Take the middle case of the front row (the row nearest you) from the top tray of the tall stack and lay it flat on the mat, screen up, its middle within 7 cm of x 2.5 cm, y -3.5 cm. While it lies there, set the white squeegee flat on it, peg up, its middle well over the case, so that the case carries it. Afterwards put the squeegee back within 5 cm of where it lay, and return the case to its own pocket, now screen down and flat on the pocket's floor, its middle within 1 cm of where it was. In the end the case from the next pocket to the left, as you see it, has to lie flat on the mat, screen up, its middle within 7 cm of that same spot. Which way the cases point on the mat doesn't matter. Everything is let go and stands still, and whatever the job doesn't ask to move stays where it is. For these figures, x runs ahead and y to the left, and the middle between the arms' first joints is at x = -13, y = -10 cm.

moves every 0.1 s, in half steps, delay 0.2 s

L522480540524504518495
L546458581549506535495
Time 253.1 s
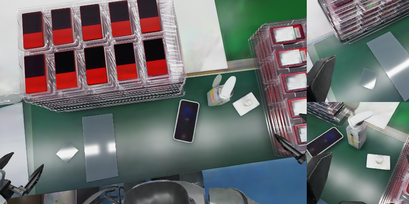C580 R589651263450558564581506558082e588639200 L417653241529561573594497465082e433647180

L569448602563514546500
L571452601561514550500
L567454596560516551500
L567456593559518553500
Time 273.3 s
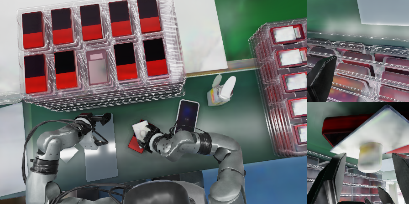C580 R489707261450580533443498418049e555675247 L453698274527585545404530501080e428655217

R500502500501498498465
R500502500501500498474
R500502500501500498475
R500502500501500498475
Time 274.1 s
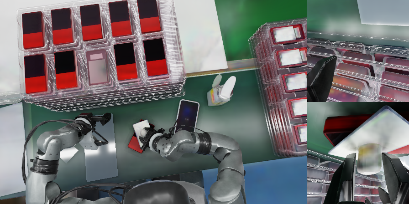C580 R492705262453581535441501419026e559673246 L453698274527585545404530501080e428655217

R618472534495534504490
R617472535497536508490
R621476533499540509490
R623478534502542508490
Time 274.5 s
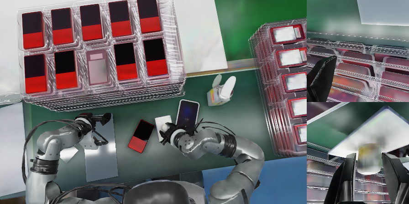C580 R514702267462583540426499432026e574667239 L453698274527585545404530501080e428655217

R626482536507548507490
R627486534510550506490
R630490529512552503490
R636492528513554501490
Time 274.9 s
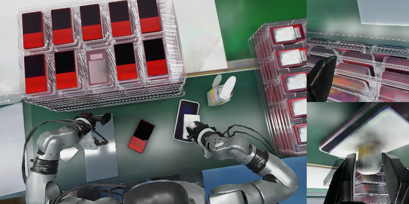C580 R539704268473585545410494457026e586656224 L453698274527585545404530501080e428655217

R641494527514556500490
R647496525515558498490e502466444
R640496533514558497490e500480469
R634496539512560496490
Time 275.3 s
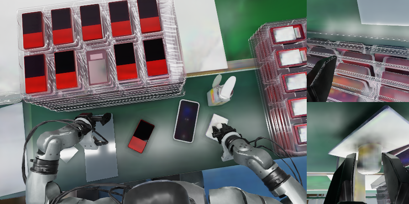C580 R564706268491584553401495490026e589649211 L453698274527585545404530501080e428655217

R606490568510562495490
R588488586506566494490
R562506579500552496490
R551532551493540496490
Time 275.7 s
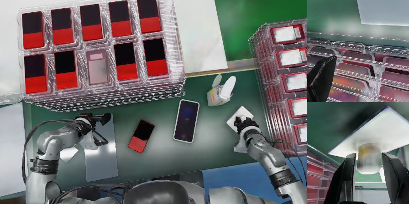C580 R582703281513579561403497525026e589650212 L453698274527585545404530501080e428655217

R537544523490524496490
R526542507492512497490
R521528497496504495490
R514512500
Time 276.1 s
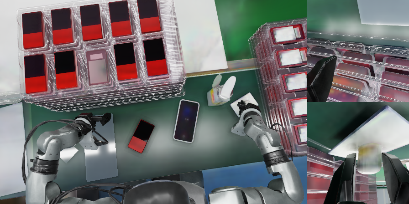C580 R587710289523581554409498541026e587657221 L453698274527585545404530501080e428655217

R511500505502502497530
R510496504502502497530
R510494504501502498523
R510492504502502497505
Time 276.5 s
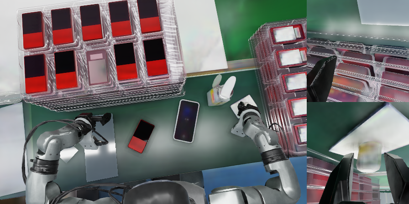C580 R588712288523581553409499541050e587658222 L453698274527585545404530501080e428655217

R508492503
R508492503
R505494503
R500476493
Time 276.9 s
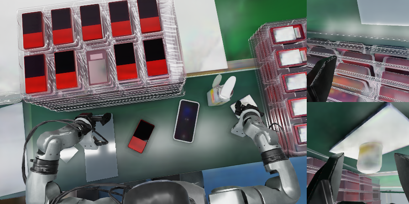C580 R588712288524581554409499541054e587658221 L453698274527585545404530501080e428655217

R494458480499500502500
R479454473491496511500
R468456475486494519500
R464468471473490528500
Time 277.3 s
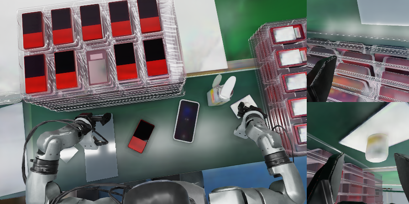C580 R589706285525581553409501541054e588653220 L453698274527585545404530501080e428655217

R460478466462486535500
R452484463453486541500
R448490458448486545500
R434494452447490547500
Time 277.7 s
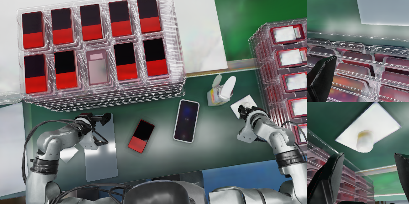C580 R584700282508592538406494534054e589645223 L453698274527585545404530501080e428655217

R425496446443492547500
R405492448443494547500
R392488449443496547500
R376486449443500547500
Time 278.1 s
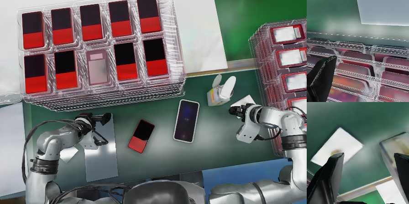C580 R570697278481597511407478531054e587643233 L453698274527585545404530501080e428655217

R368480455445502546500
R363482459450504539500
R359482462453504534500
R361488465460506520527
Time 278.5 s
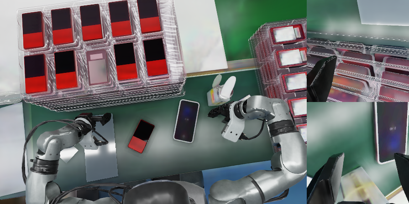C580 R548695272457588482414466538054e583645241 L453698274527585545404530501080e428655217

R361492470467506508527
R365502470475504491515
R366510469480504483500
R374524468488502467500
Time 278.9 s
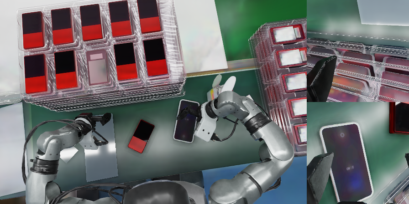C580 R523694267450580467417468546080e575650249 L453698274527585545404530501080e428655217

R378534469494502454500
R381540471496502446500
R387544474499504441500
R436532489500506458500e386482521
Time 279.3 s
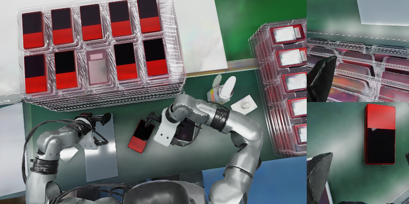C580 R498697260469587461411488545081e558654259 L453698274527585545404530501080e428655217

R483518504500508477500e453480508
R507508504498506492500
R497500493
R494496494
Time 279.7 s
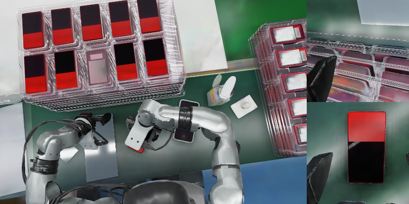C580 R490701259484591462412504548081e542654263 L453698274527585545404530501080e428655217

R494494494
R496496495
R497498498
hold
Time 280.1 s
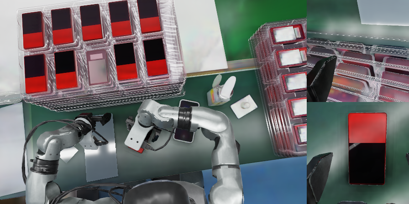C580 R490701259484591462412505547081e541653263 L453698274527585545404530501080e428655217

hold
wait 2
R495510490
R491522480
R489534476502498501500
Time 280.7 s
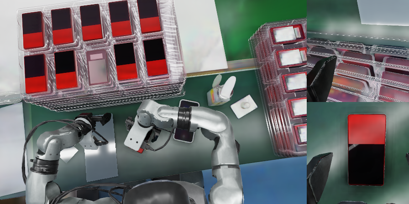C580 R489701258484591462412504547081e541654263 L453698274527585545404530501080e428655217

R489540479
R492548486
R495556490e489518491
R499550494e491514492
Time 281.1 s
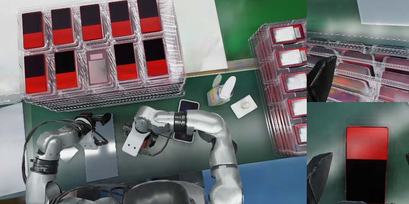C580 R487707253484591461411504546081e539657262 L453698274527585545404530501080e428655217

R501542494
R502524497
R501512498
R502506501
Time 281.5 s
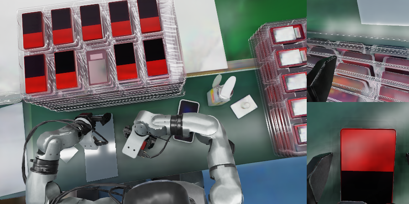C580 R486714252484591462411504546081e537659261 L453698274527585545404530501080e428655217

R502504501
R502504501
R501504498
hold
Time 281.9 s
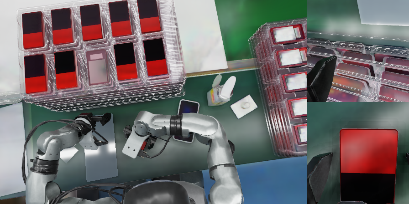C580 R486714252484591462411504546081e537659261 L453698274527585545404530501080e428655217

hold
hold
hold
hold
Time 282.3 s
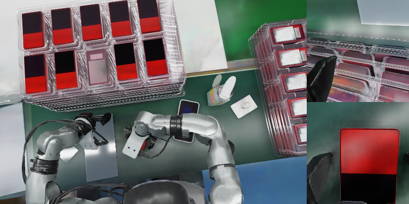C580 R486715252484591462411504546081e537660261 L453698274527585545404530501080e428655217

R500500500500500500460
R500500500500500500460
R500500500500500500460
R500500500500500500460
R500500500500500500460
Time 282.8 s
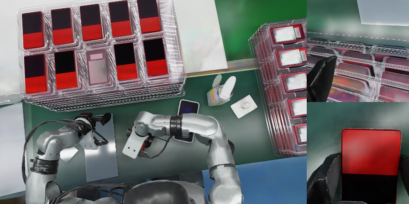C580 R486715252484591462411504546059e537660261 L453698274527585545404530501080e428655217

R500500500500500500460
R502476501501500506490
R502452501503502511490
R502440504509504531490
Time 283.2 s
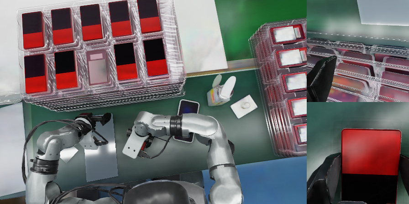C580 R487714252484591462411503546059e540659261 L453698274527585545404530501080e428655217

R499442502514506546490
R502450501517508563490
R498454503526508572490
R499454506529508579490
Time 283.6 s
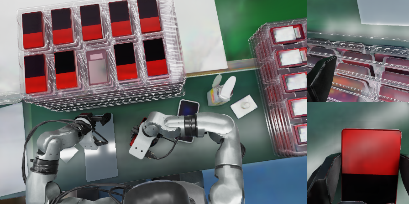C580 R489707254462587470416481551059e552658260 L453698274527585545404530501080e428655217

R495450504530506580490
R497442505532506581490
R501436506533506579490e565516434
R504426505533506579490e551516437
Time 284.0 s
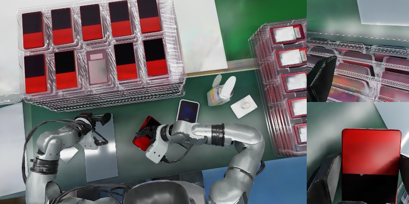C580 R491701256424564488440439551059e568661251 L453698274527585545404530501080e428655217

R506420509533508579490
R510412514532510577490 L509502496498504499500
R514408508531510576490 L518502494498506496500
R516400508531510576490 L556494483489516484500
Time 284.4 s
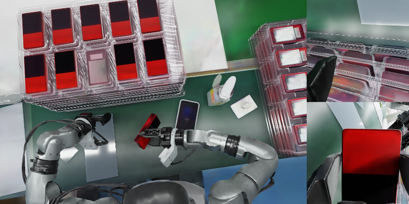C580 R492689257403523503480410540059e576664241 L453698274527585545404530501080e428655218

R519396507529512575490 L591488472481524474500
R520386505529512575490 L595452465476520459500
R522380507529514575490e484536476 L583424462473510453500
R517420503520510548490e487526483 L574402461472504447500
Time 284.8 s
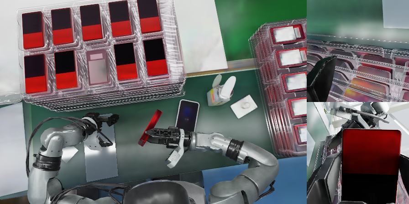C580 R494671259404476511526406523059e577667236 L464694272542583536410542508080e429654221

R511464502510504522490 L574398461469504443500
R504492500 L574396461470502442500
L573394466470502442500
L572392467472500443500
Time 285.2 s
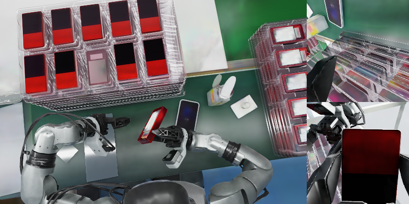C580 R496661260411456512546412513059e575670234 L476675266567571523427568503080e428647223

L572390467470502442500
L545430476479502461500
L521468489488500481500
L504494498494500494500
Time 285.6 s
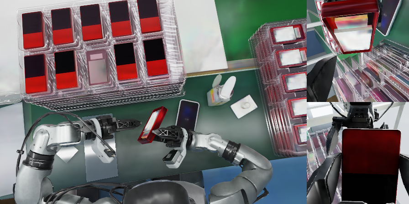C580 R496661260411455512546412513059e575670234 L487658262586550514451587492080e428643223

hold
hold
hold
hold
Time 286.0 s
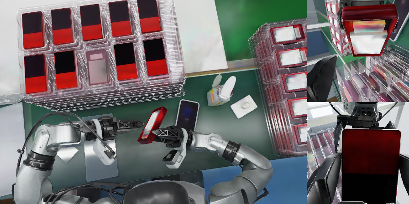C580 R496661260411455512546412513059e575670234 L487657261586549514452587491080e428643223

hold
hold
hold
L522512509
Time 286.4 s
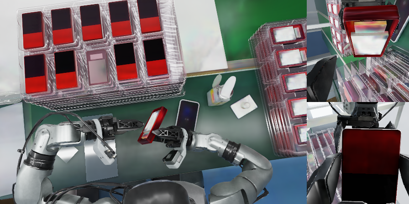C580 R496661260411455512546412513059e575670234 L488657261587548513453588490080e428644224

L543522518
L555532522
L552532518
L541528514
L531522510
